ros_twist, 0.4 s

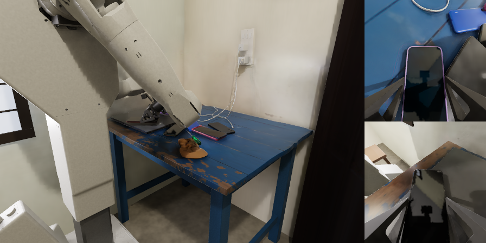R 386 151 54, -54 55 -64, 71 70 0, 77. L 603 240 32, 22 -49 -84, -74 -64 18, 82. Camera -229 -824 411, 64 70 -31, 74 -68 0

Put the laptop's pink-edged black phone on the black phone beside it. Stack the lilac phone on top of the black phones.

right_twist: {linear: {x: 0.055, y: -0.090, z: 0.029}, angular: {x: 0.03, y: -0.04, z: -1.04}}
right_gripper: {position: 0.036}
left_twist: {linear: {x: 0.001, y: -0.022, z: 0.075}, angular: {x: -0.03, y: -0.05, z: -0.16}}
left_gripper: {position: 0.041}
